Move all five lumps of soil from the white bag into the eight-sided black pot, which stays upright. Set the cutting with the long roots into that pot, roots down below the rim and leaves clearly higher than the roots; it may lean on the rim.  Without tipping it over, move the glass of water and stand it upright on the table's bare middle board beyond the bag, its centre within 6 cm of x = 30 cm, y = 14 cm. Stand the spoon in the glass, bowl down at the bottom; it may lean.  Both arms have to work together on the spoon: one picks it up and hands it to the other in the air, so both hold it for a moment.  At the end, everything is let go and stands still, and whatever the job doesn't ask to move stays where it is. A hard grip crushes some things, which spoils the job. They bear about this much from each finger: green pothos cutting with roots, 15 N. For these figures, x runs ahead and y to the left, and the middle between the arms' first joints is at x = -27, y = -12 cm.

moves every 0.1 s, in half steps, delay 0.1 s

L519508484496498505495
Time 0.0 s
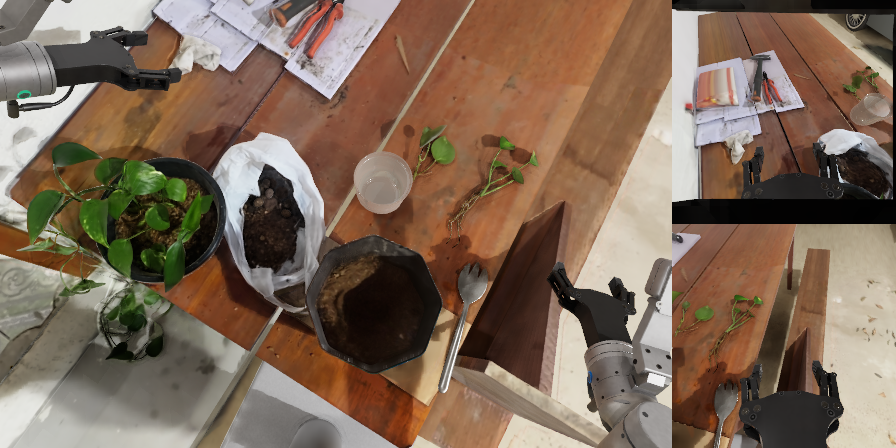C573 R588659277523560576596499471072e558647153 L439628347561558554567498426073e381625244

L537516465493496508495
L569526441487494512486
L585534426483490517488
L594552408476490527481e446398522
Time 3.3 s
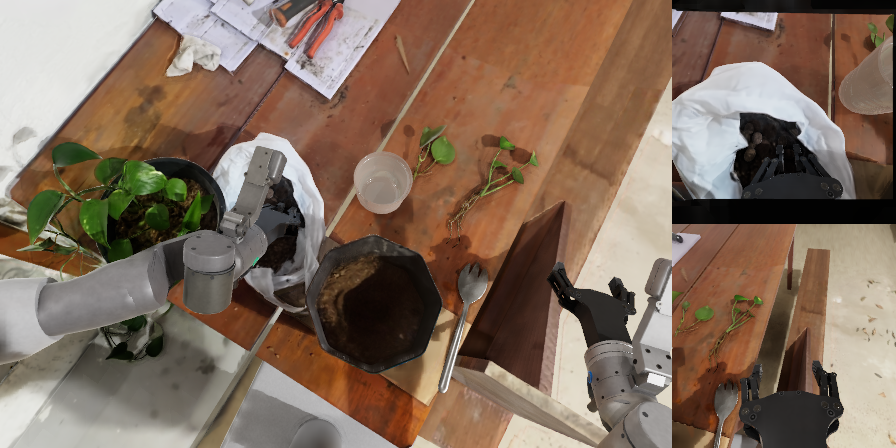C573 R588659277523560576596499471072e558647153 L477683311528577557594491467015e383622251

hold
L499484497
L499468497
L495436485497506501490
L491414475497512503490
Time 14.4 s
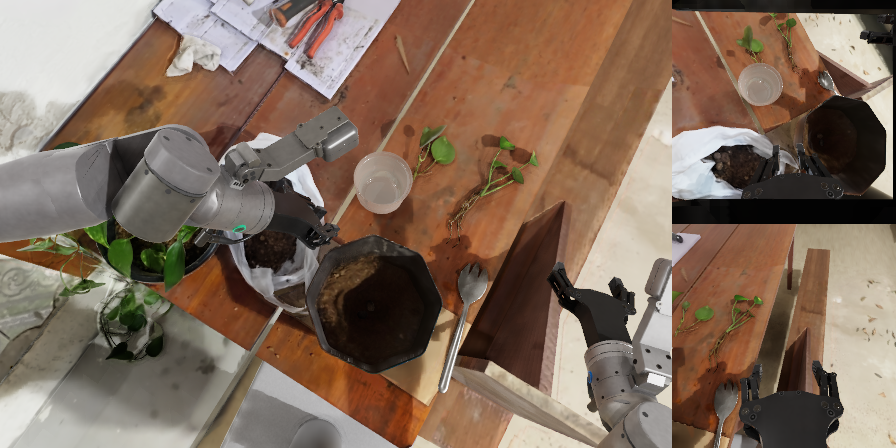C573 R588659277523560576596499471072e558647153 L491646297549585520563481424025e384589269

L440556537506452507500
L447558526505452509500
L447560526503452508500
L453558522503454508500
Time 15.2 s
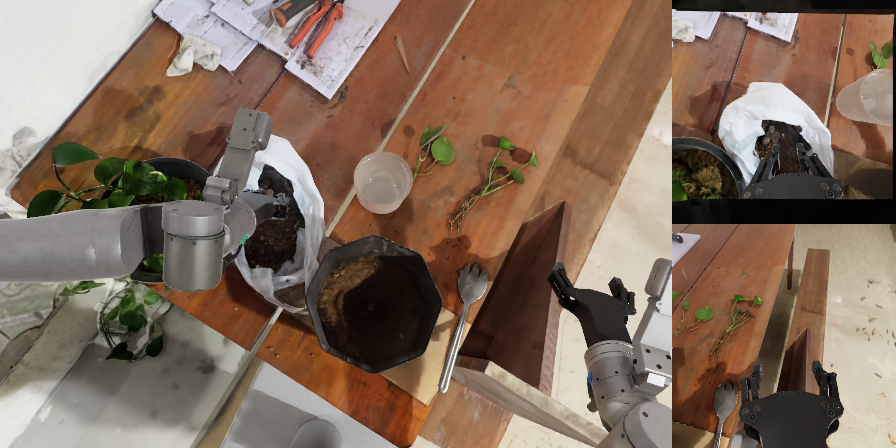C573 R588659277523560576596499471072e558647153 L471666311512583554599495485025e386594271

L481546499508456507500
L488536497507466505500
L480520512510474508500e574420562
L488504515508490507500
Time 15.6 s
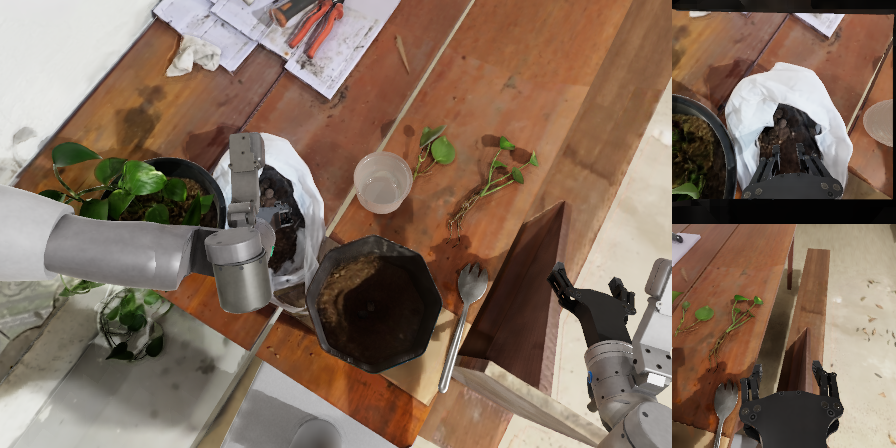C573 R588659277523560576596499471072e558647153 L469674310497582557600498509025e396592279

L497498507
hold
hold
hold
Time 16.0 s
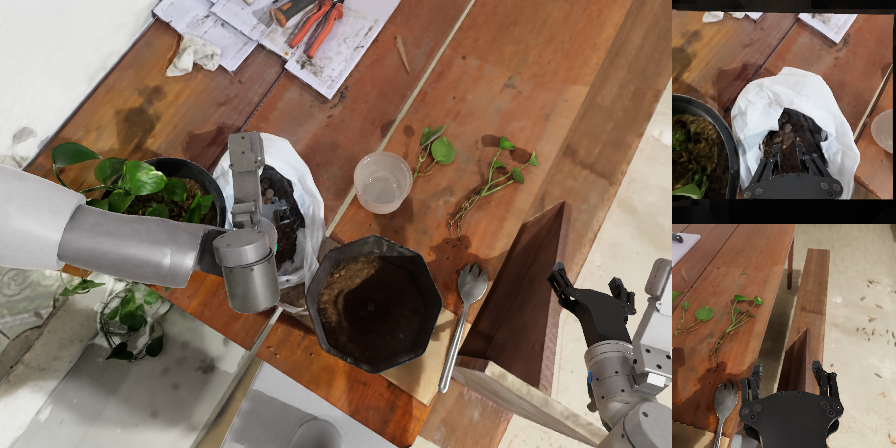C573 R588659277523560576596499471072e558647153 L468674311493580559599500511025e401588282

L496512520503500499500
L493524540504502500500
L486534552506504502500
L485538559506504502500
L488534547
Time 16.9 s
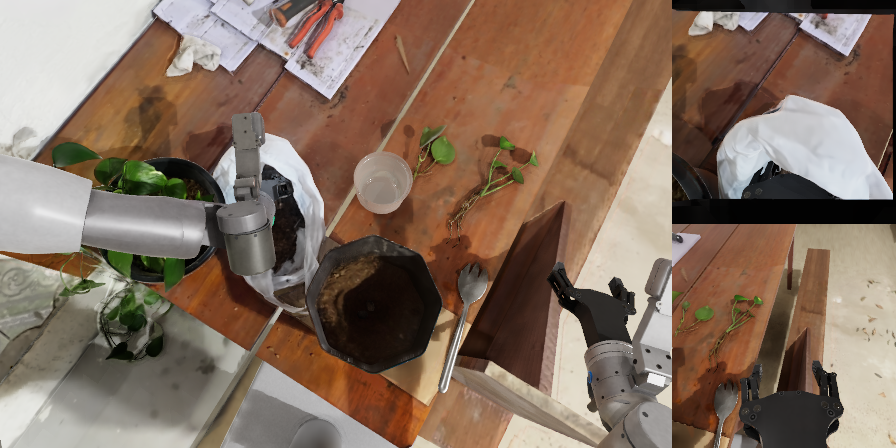C573 R588659277523560576596499471072e558647153 L466684326495578563600499509025e402589283

L499510497498500499475
L501504498498500499486
L499502497499500502489
L499502497499500502489
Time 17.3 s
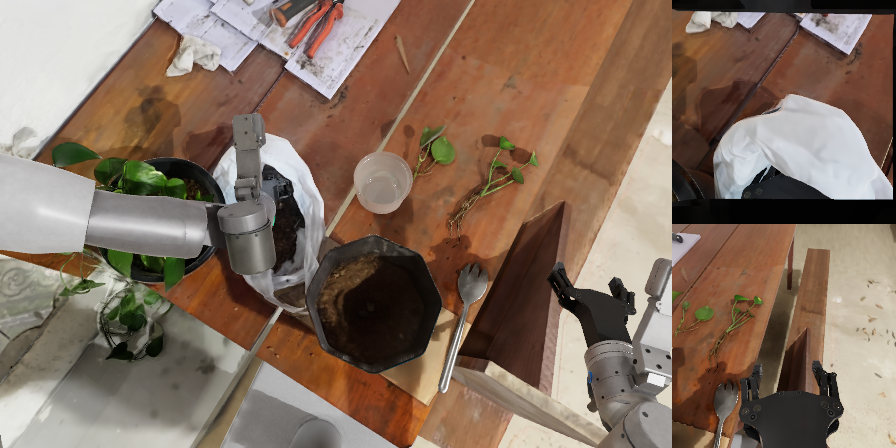C573 R588659277523560576596499471072e558647153 L466685326495578563600499509012e403589283

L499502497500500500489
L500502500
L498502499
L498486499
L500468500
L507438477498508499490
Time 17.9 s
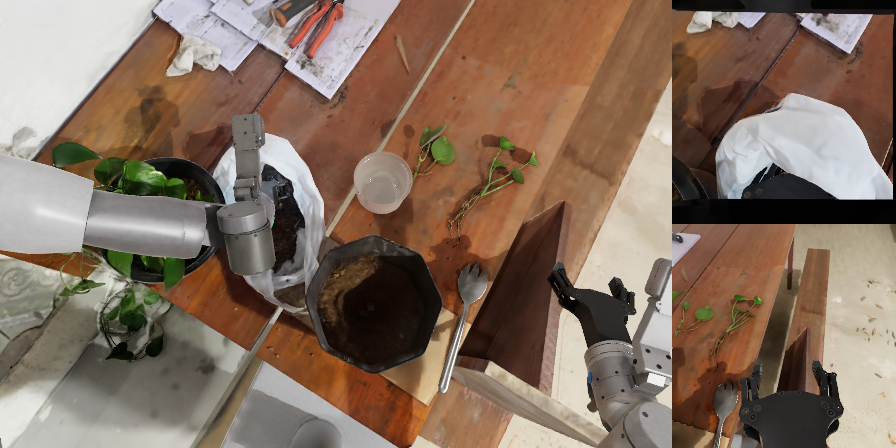C573 R588659277523560576596499471072e558647153 L465683325494578562600500509012e400588282

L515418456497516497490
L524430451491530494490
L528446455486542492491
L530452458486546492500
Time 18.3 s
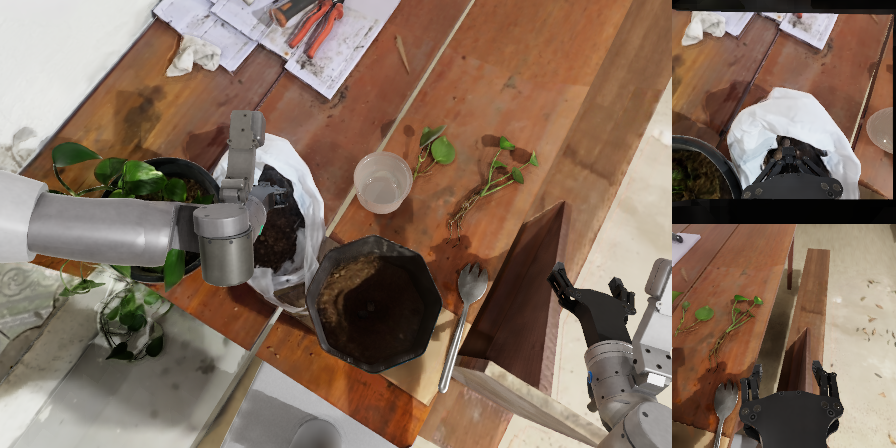C573 R588659277523560576596499471072e558647153 L470671315509583555599498487000e393583277

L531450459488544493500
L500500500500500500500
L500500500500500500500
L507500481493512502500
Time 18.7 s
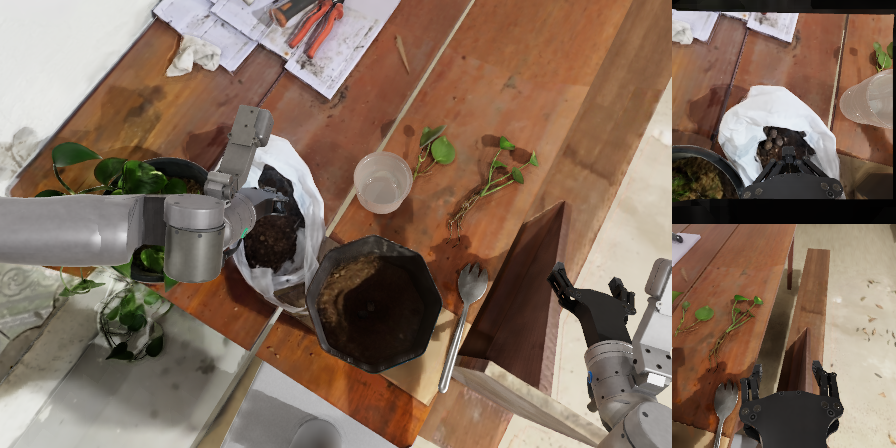C573 R588659277523560576596499471072e558647153 L472668311518586549596495472000e387580272

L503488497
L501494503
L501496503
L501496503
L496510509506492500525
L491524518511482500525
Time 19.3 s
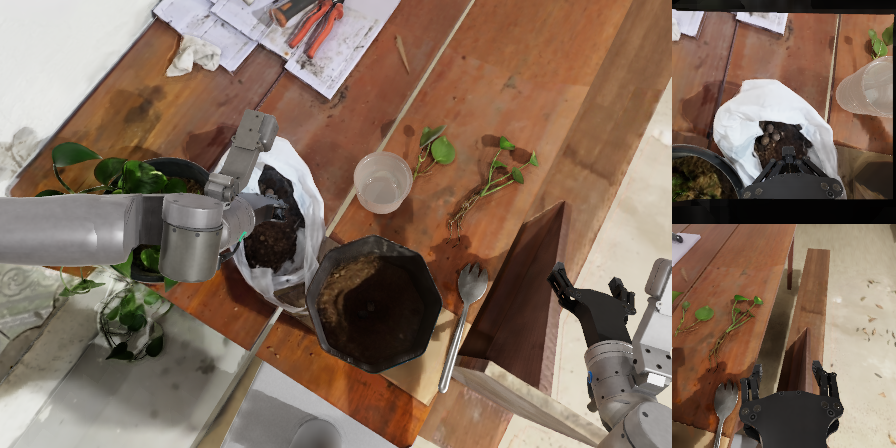C573 R588659277523560576596499471072e558647153 L472667312519584550596495473005e388581273

L484548518514472503520
L480560524517466505500
L483556515513474505500
L486544509507480503500
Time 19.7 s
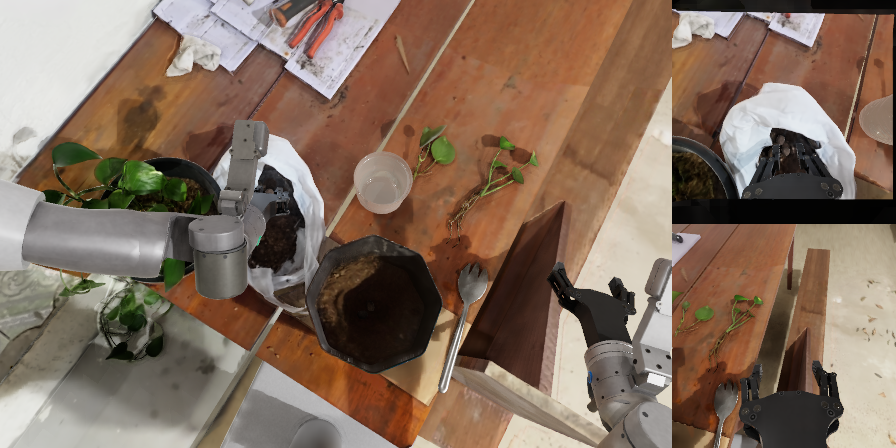C573 R588659277523560576596499471072e558647153 L469676317505578562600498494025e395584279

L494522504504490501500
L498508499
hold
hold
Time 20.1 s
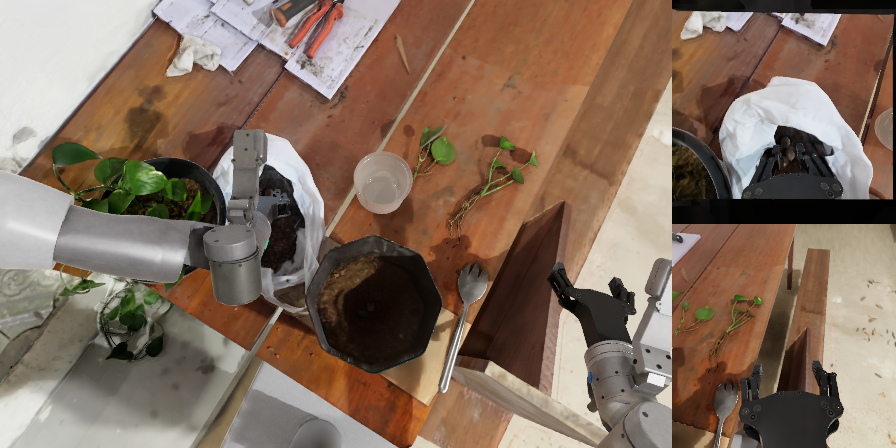C573 R588659277523560576596499471072e558647153 L468679317502577564600499498025e399587281

hold
L499514514
L495528528499500502500
L494532521
L496528509
L499518502498500499475
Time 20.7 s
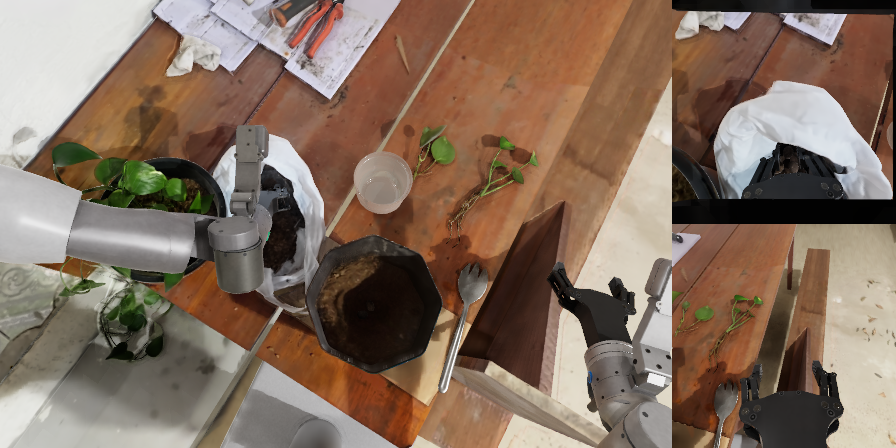C573 R588659277523560576596499471072e558647153 L468683321501577563600500498025e400588281

L500510500498500499475
L500504500500500500486e509494506
L500504500500500500488e509492506
L500502500499502502488
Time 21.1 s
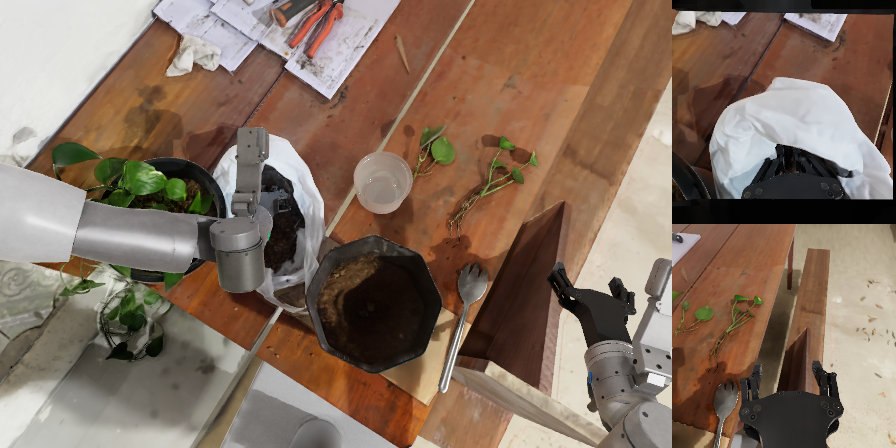C573 R588659277523560576596499471072e558647153 L468685321502577563600499498014e401588282

L500502500499500502488
hold
hold
hold
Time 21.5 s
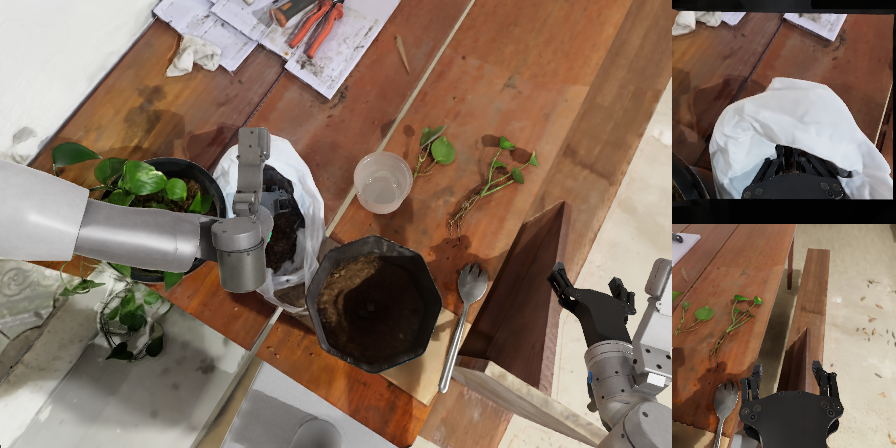C573 R588659277523560576596499471072e558647153 L468685321501578563600500498014e401587282

hold
L500484500
L500468500
L506438479497510497490
L513416456493518495490
L521424452489532496490
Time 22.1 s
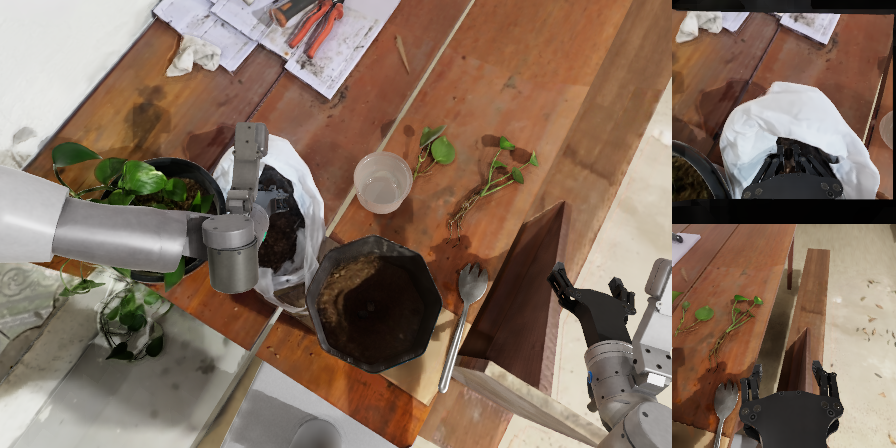C573 R588659277523560576596499471072e558647153 L468677318504579561600500493014e397584280

L531440461485544494490
L533446466484546492490
L537442467487546490490
L546436466488548491490
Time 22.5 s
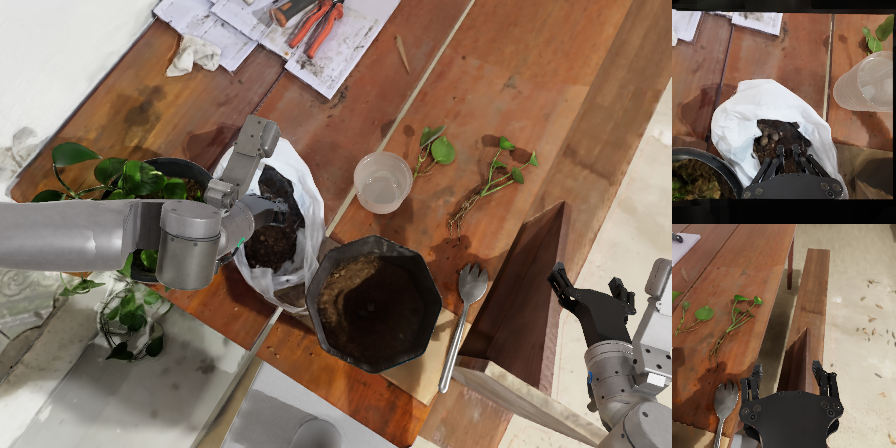C573 R588659277523560576596499471072e558647153 L475665307527586544591493459014e385578271

L554432466490548492490
L559428465493548491490
L559428465494548489490e497498497
L566434453493548491490e514498514
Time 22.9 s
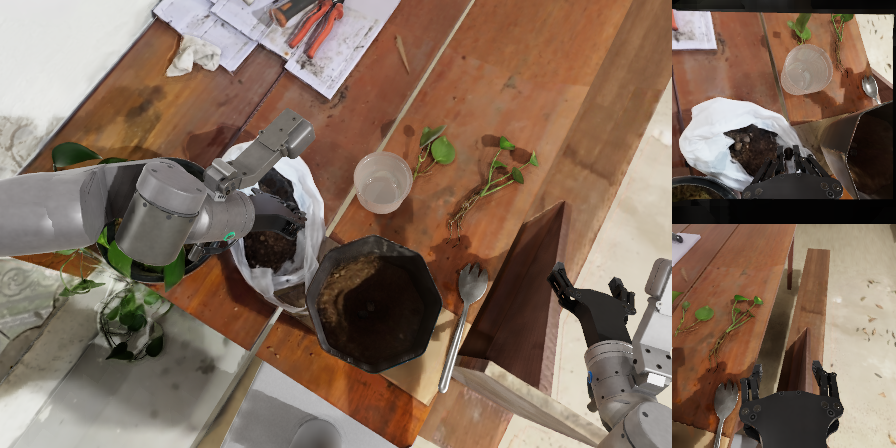C573 R588659277523560576596499471072e558647153 L487651298545586524569484429014e383576269

L573442441490548494490
L583462417490544498490
L584478406491538501490
L578520402493532508490
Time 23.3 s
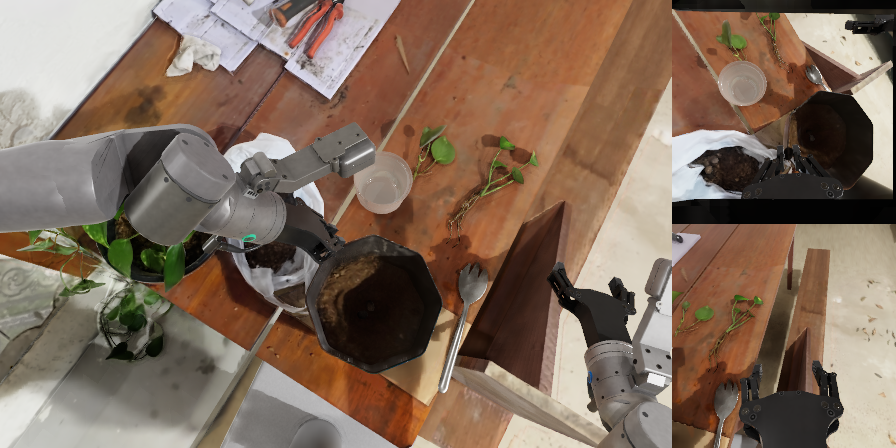C573 R588659277523560576596499471072e558647153 L503644282551586502544476413014e393574276

L570554411495524513490
L545596434497514518490e603534554
L526622461500508522490e594558544
L514606471500504517490
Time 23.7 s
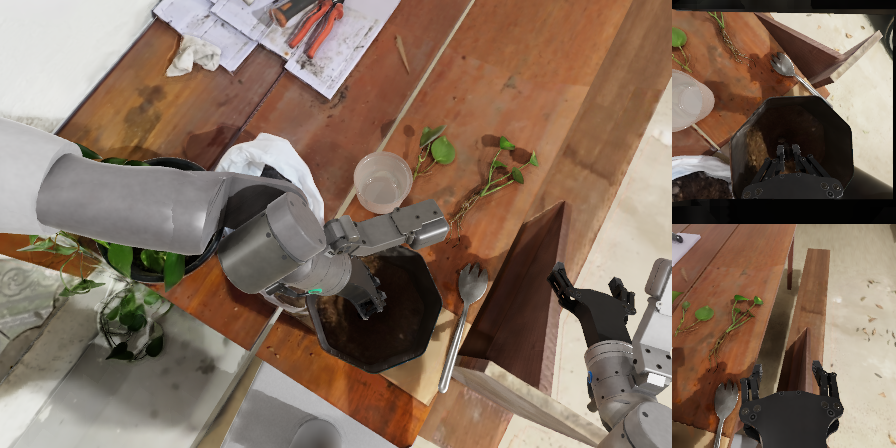C573 R588659277523560576596499471072e558647153 L513660270540591496536480409014e411575286

L508580480499502513490
L504542491500500506514
L501514496499500504513
L500500500500500500511
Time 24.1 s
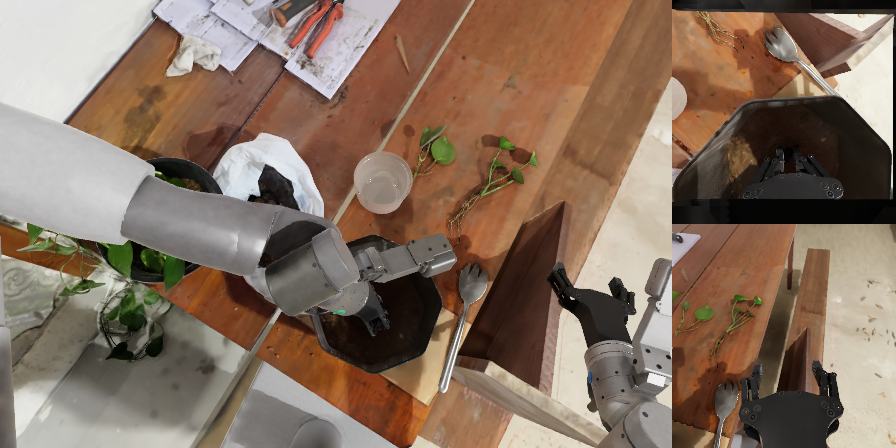C573 R588659277523560576596499471072e558647153 L514671267535594495537482409024e420581289

hold
hold
hold
hold
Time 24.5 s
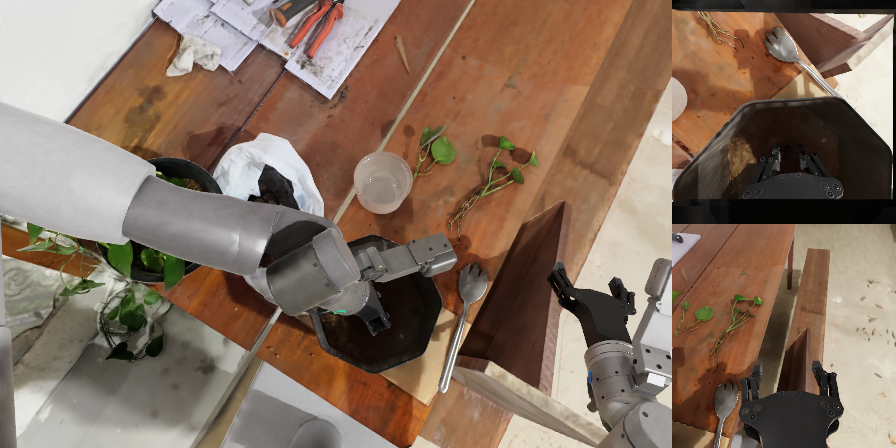C573 R588659277523560576596499471072e558647153 L514671267535594496537482409026e418580288

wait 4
L498472506500500496500
L494444510499500491500
L489402522498498484500
L483378526497496480500
L464392559504488480500e394492452
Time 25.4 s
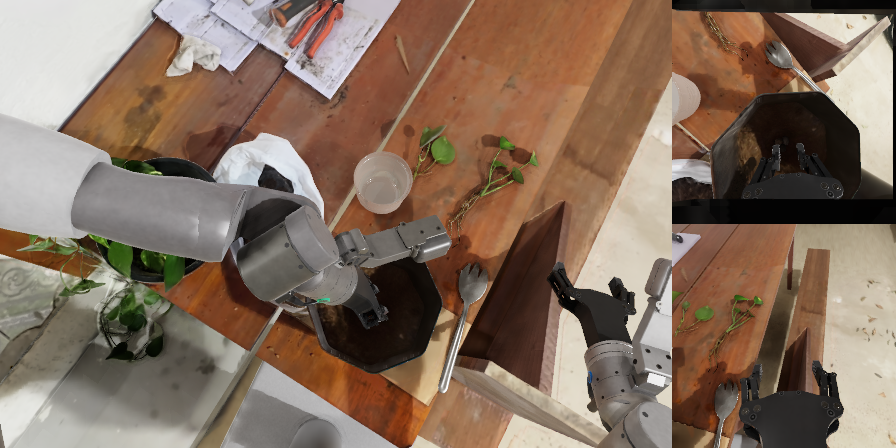C573 R588659277523560576596499471072e558647153 L512653270544590494536476410026e407577284

L443418583507480483500e390510441
L426462600509470488500
L418494605511464494500
L422522583508456501500
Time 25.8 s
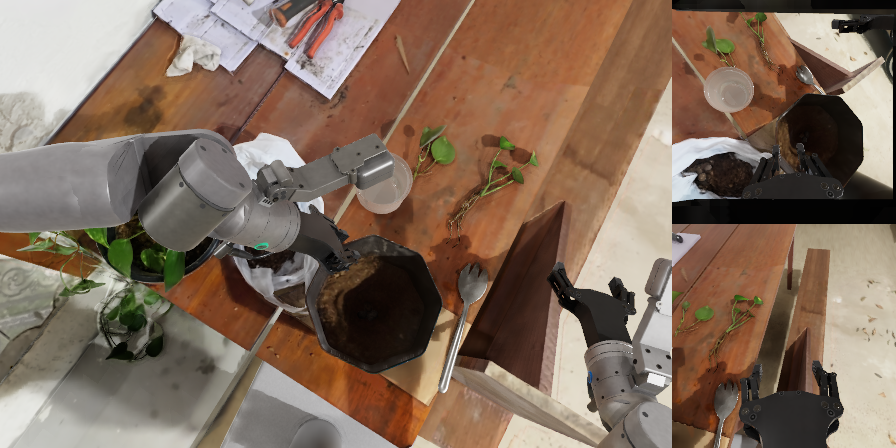C573 R588659277523560576596499471072e558647153 L498643290551585509551479416026e388578273

L429538564507448503500
L441548539506448507500
L448552527503450508500
L454552518503452508500
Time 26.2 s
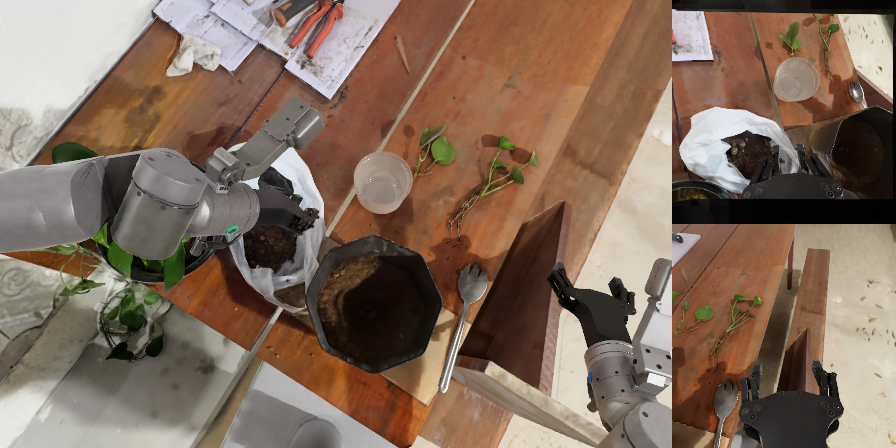C573 R588659277523560576596499471072e558647153 L485651302540585533579485441026e382581268

L453552520503450508500
L457554517503450508500e517526517
L457554517503450508500e523530522
L463554513502450505500
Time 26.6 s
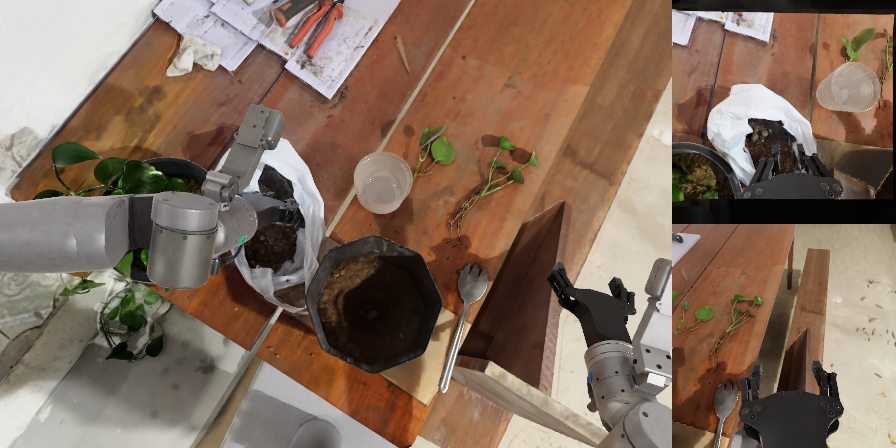C573 R588659277523560576596499471072e558647153 L475661307520585548597491475026e386585271

L466550516502450505500
L471552512500450506500
L475550514500450504500
L478548513500452504500
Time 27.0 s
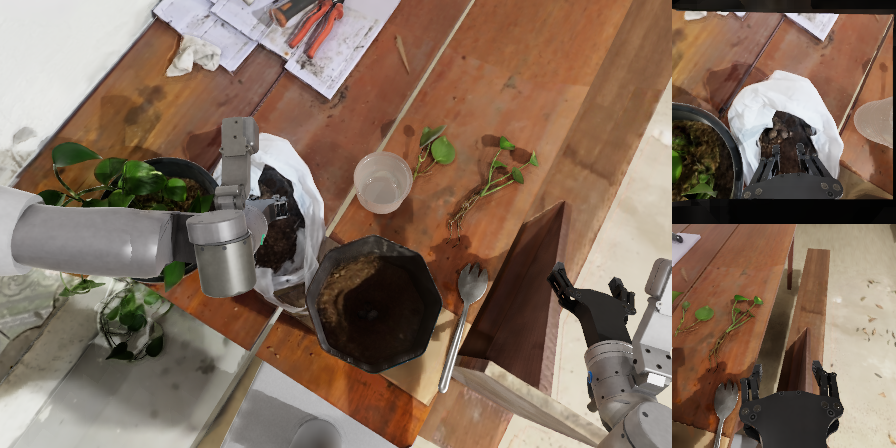C573 R588659277523560576596499471072e558647153 L468670311498585553599494513026e395588278

L476548512502452505500
L481532516504464506500
L486520514502474505500
L493510508501486503500
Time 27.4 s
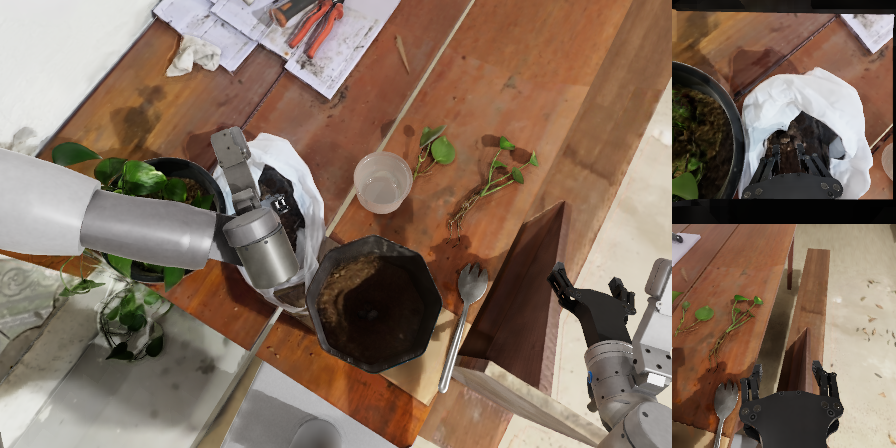C573 R588659277523560576596499471072e558647153 L464678312481584550591496541026e405587284

L500502506
hold
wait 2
L494512515
L487524527
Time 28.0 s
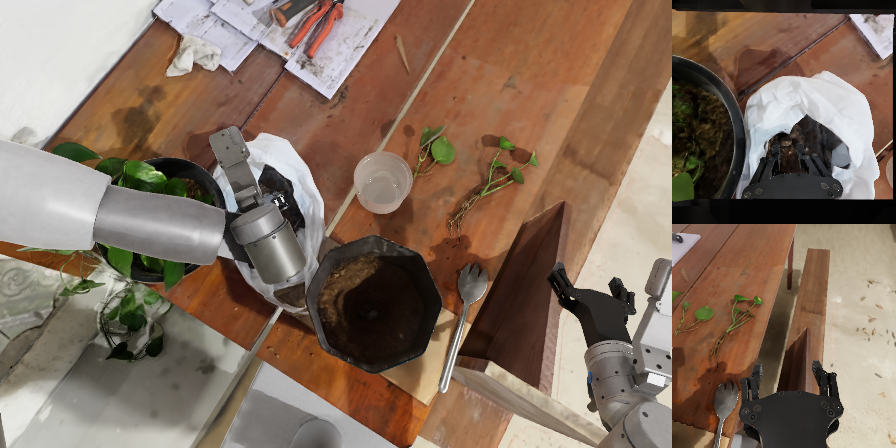C573 R588659277523560576596499471072e558647153 L464679313480584551591496542026e407586285

L486530518
L491528505
L498520499500500500475
L500512500500500500475
